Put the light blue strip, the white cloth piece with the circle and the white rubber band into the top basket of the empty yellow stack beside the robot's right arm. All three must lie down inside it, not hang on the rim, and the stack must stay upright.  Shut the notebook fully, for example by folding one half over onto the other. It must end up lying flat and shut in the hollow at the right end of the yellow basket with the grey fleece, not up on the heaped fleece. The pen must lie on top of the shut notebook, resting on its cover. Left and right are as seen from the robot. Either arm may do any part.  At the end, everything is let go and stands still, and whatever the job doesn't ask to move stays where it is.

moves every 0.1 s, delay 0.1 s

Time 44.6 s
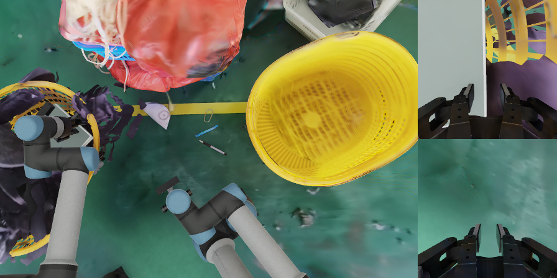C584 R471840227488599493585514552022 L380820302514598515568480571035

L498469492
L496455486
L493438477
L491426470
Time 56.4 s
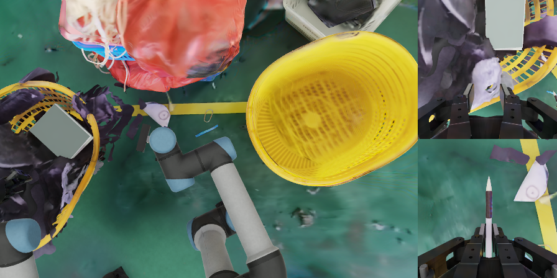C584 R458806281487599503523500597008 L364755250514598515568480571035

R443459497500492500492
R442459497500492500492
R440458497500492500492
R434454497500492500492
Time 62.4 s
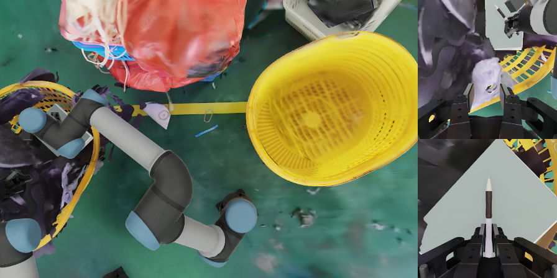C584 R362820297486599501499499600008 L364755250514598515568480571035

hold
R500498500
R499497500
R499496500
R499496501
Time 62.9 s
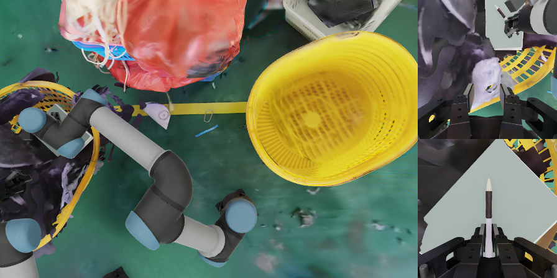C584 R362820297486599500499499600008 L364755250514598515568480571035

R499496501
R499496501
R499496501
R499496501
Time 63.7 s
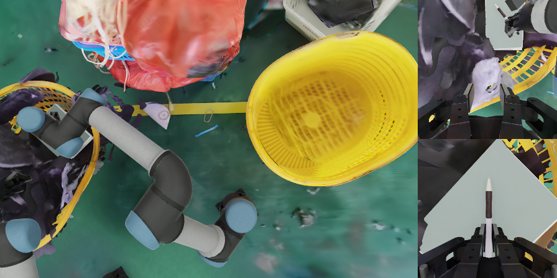C584 R361819297486599500499500600008 L364755250514598515568480571035

hold
hold
hold
R500500500500500501534
R500500500500500501534
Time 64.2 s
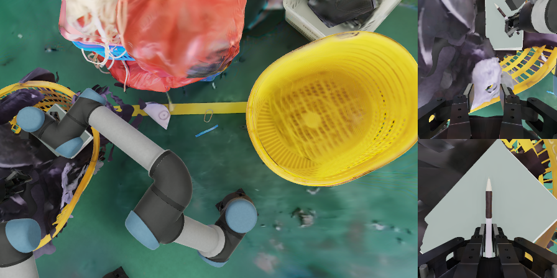C584 R361819297486599500499500600008 L364755250514598515568480571035

R500499500500500501534
R500498500500500500534
R502491500500500500530
R504485500501500500515
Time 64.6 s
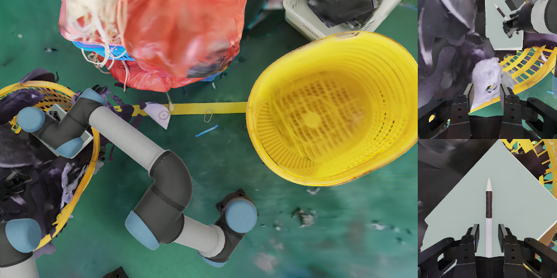C584 R361819297486599500499500600040 L364755250514598515568480571035

R515473499500506499500
R525463498500511499500
R540452497499517499500
R552445496499521498500
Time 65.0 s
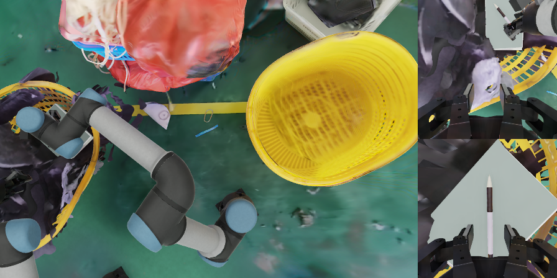C584 R365813296486599501504500600042 L364755250514598515568480571035

R561442495498523498500
R567442494498524497500
R570443494498527497500
R572444493498528497500
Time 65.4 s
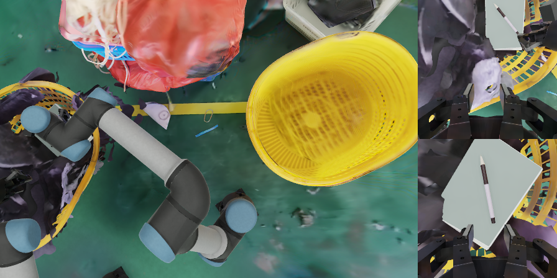C584 R379799295488599502523501597042 L364755250514598515568480571035

R556458495499523498500
R558458494498523498500
R560458494498523498500
R567454493498525497500
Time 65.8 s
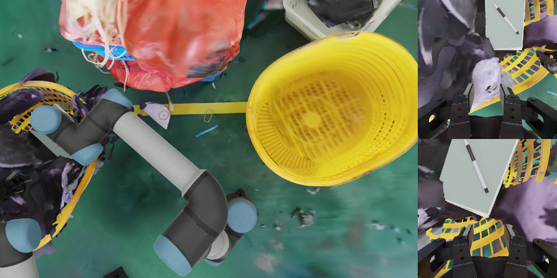C584 R393788293490599503542502591042 L364755250514598515568480571035

R572450493498527497500
R570452493498526497500
R566455493498524497500
R549467495499518498500
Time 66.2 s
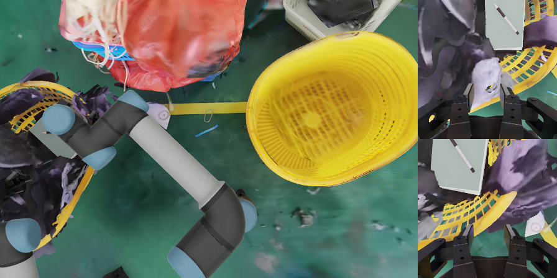C584 R409776291493600503560502580042 L364755250514598515568480571035

R533479497499512499500
R520488498499507499500
R511494499500504499500
R506498500
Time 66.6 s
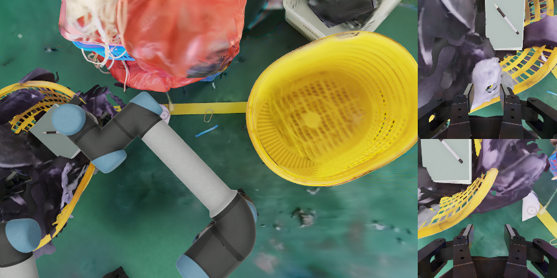C584 R416771290494600503567502574042 L364755250514598515568480571035

R504499500
R503500500
hold
hold
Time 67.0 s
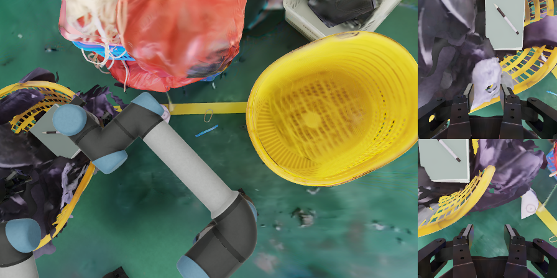C584 R417770290494600503569502573042 L364755250514598515568480571035

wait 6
R499505503
R501519512499502500500
R504541523499506500500
R510568536499510499500
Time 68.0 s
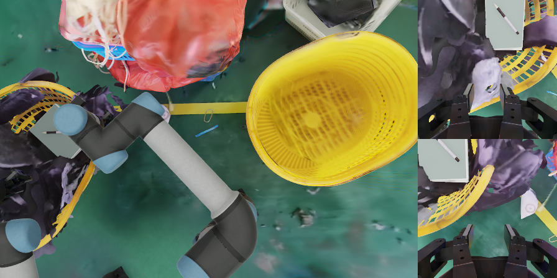C584 R418773291494600503569502572042 L364755250514598515568480571035

R518594546499514499500
R529617551498518498500
R526597540499515498500
R535608538498517498500
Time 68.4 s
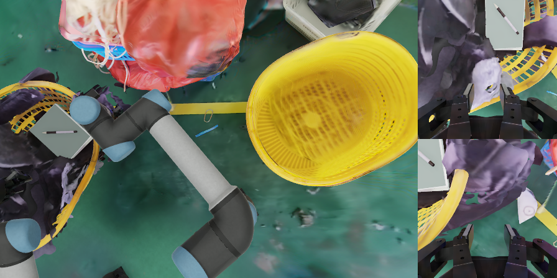C584 R422795302496600503577502564042 L364755250514598515568480571035

R545617532498519498500
R538594524499515498500
R549604519499517498500
R557607512499518498500
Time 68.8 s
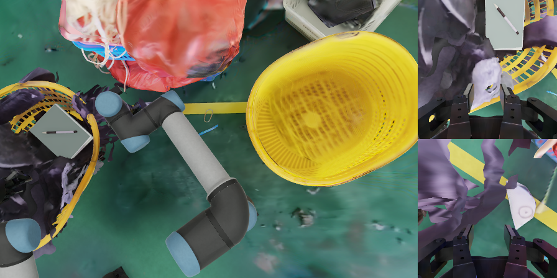C584 R432819309497600502585501553042 L364755250514598515568480571035

R565613504498520498500
R553589500498516499500
R553583493498516499500
R550573489499515499500
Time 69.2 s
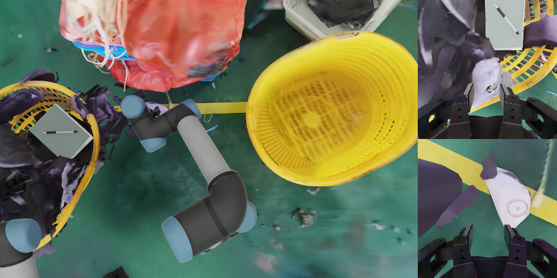C584 R446844310499600501592501540042 L364755250514598515568480571035

R546564486499513498500
R537550487499511499500
R526534490499507499500
R516520494499504499500
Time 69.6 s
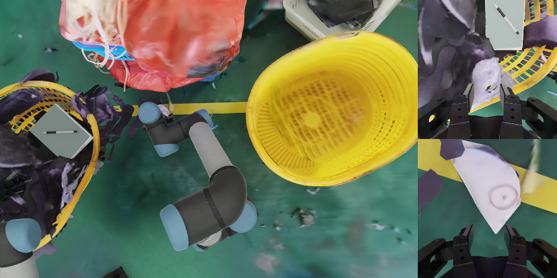C584 R456858307500600500595500530042 L364755250514598515568480571035

R508511497
R504506498
R502504499
R501503500
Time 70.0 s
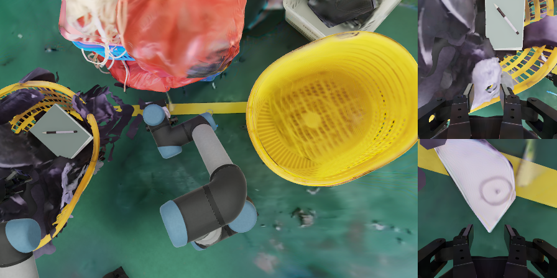C584 R457860306500600500596500529042 L364755250514598515568480571035

R501502500
hold
hold
hold
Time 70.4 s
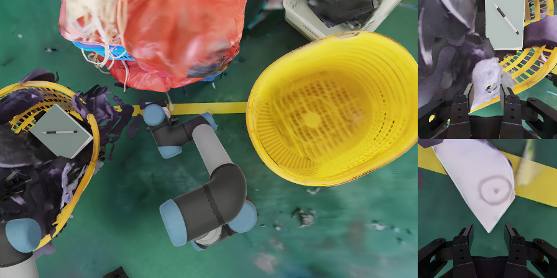C584 R458861306500600500596500529042 L364755250514598515568480571035

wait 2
R500500500
R500501500
R500502500
R500503499
R500504499
R500503499
R500503499
R500504499
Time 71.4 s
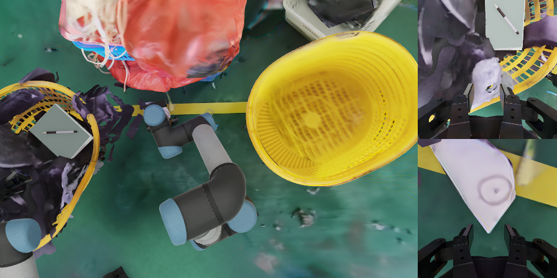C584 R458861306500600500596500529042 L364755250514598515568480571035

R500504499
R500504499
R500504499
R500504499
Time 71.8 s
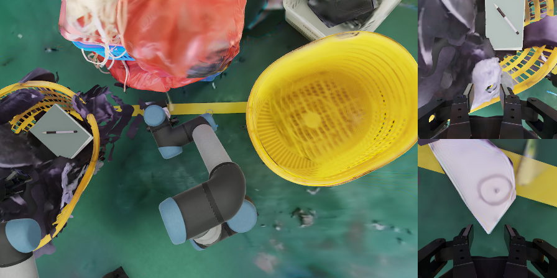C584 R458862306500600500596500529042 L364755250514598515568480571035

R500504499
R500503499
R499503499
R499503499
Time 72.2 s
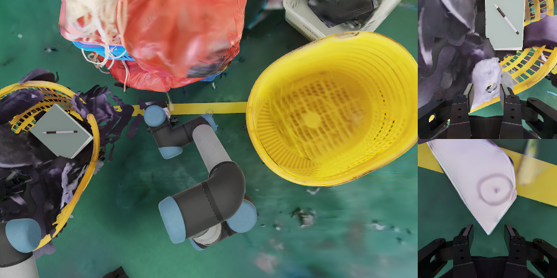C584 R458863305500600500596500529042 L364755250514598515568480571035

R499502499
hold
hold
hold
hold
R500501499
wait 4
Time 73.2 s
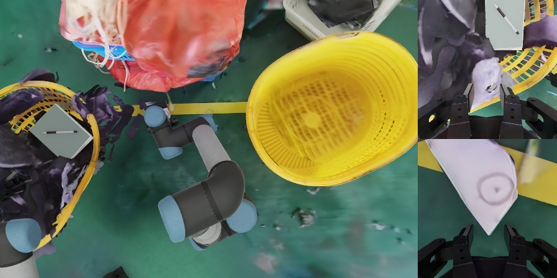C584 R458864305501600499596500529042 L364755250514598515568480571035

hold
R500501500
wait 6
R500499500
R500498500
R500498500
R500497500
R500497500
R500497500
R499497501
R499497501
R499497501
R499497502
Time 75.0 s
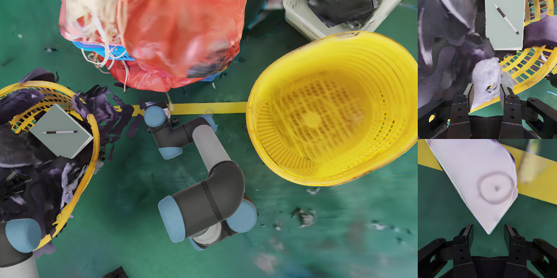C584 R458864305501600499596500529042 L364755250514598515568480571035

R499498502
hold
hold
hold
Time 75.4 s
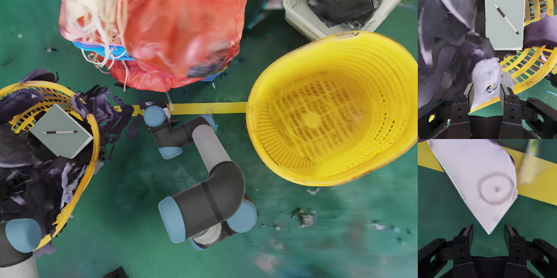C584 R458863305500600500596500529042 L364755250514598515568480571035

hold
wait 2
R500501499500500500460
R500501499500500500460
R500501499500500500460
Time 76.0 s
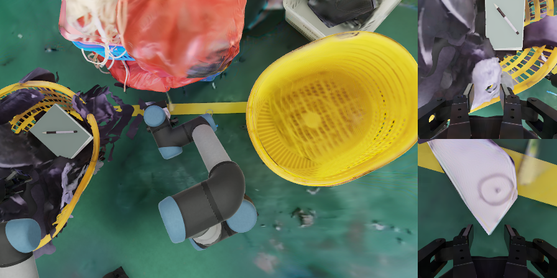C584 R458863305500600500596500529042 L364755250514598515568480571035

hold
R501501499500500500465
R501501499500500500478
R501501499500500500478
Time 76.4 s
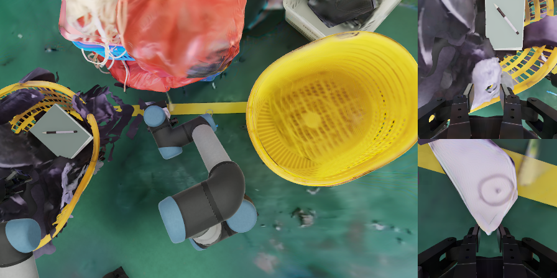C584 R457863306500600500596500529023 L364755250514598515568480571035

R501501499500500500478
hold
hold
hold
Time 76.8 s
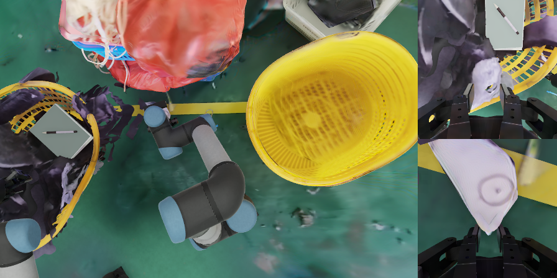C584 R458863305500600500596500529022 L364755250514598515568480571035

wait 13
R500492500
R501484499
R506468496500496500490
R511455494500492500490
R518439490500487500490
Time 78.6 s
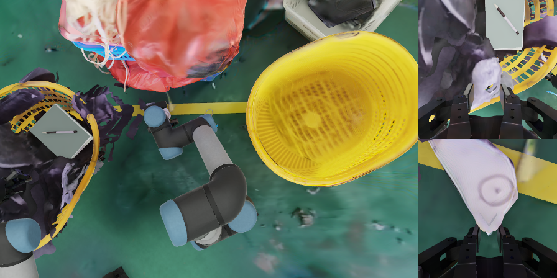C584 R459859304500600500595500530022 L364755250514598515568480571035

R523428487500484500490
R527420485500481500490
R529415483501480500490
R523434487501484501490
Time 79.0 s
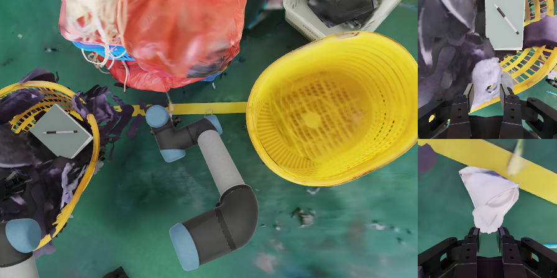C584 R464842301501600499590500543020 L364755250514598515568480571035

R523433487501484501480
R524431486501484501481
R527424485501482500481
R529418484500481500490
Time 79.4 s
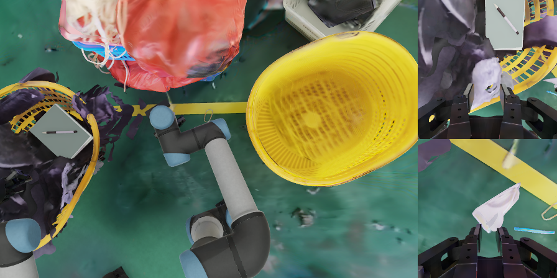C584 R470826297500600500583500555019 L364755250514598515568480571035

R523435487500485500490
R525434487500485500490
R528432487501484500490
R534426487501482500490
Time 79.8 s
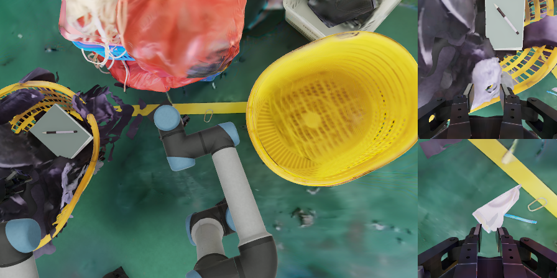C584 R476809293500600499575500566019 L364755250514598515568480571035

R539421487501480500490
R531438490501484500490
R535438491501484500490
R538437492501484500490
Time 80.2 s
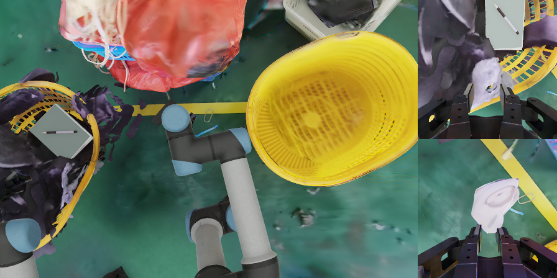C584 R485793290500600500564500577019 L364755250514598515568480571035

R545432492500482500490
R550427493500480500490
R540443494500484500490
R544443495501483500490
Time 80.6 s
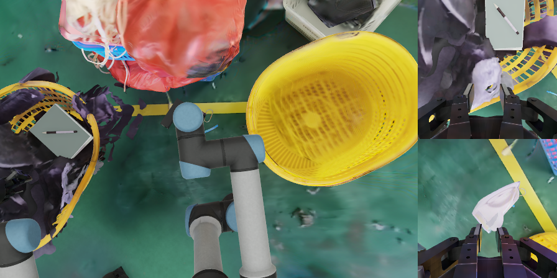C584 R495777288500600499552500585019 L364755250514598515568480571035

R547443496501483500490
R554439497501481500490
R561436498501480500490
R566435499500479500490
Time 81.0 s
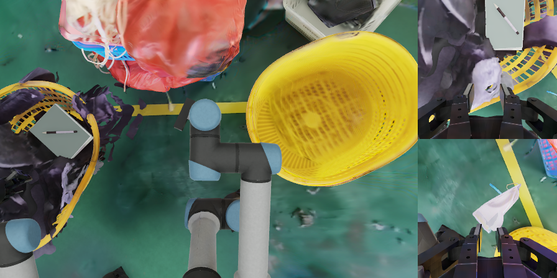C584 R507764287500600500539500592019 L364755250514598515568480571035

R551450499500484500490
R553451499500484500490
R556452501500483500490
R563450502500482500490
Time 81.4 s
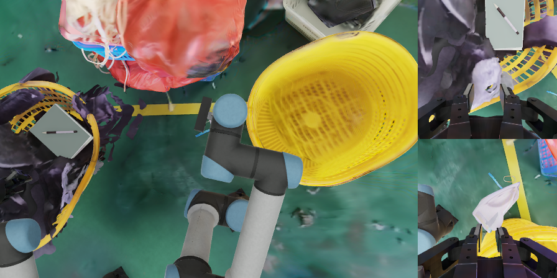C584 R520751287500600500525500597019 L364755250514598515568480571035

R569447504501481500490
R573445504501480500490
R557458503501484500490
R558457503500484500490
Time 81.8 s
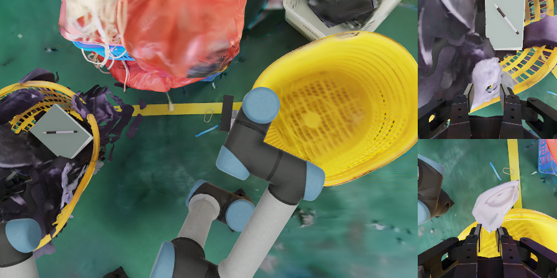C584 R537739287500600500510500600019 L364755250514598515568480571035

R559456504500484500490
R565452504500482500490
R571448505500481500490
R569450504500481500490
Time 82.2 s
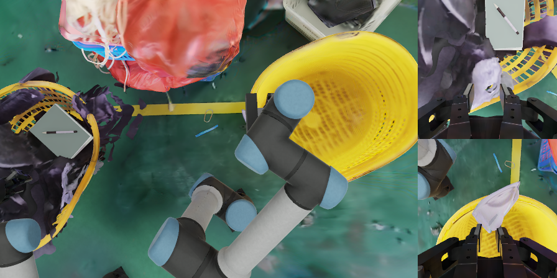C584 R551729288500600500496500600019 L364755250514598515568480571035

R565453504500483500490
R547466503500487500490
R531477502500492500490
R518487501500495500490
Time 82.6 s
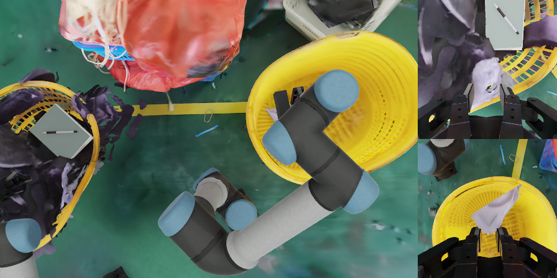C584 R565719288500600500483500598018 L364755250514598515568480571035

R509493501
R505497501
R502498501
hold
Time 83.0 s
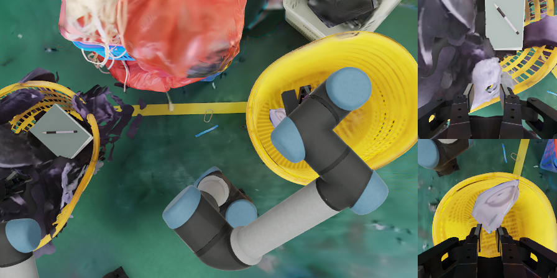C584 R567717289499600500480500598018 L364755250514598515568480571035

hold
hold
hold
hold
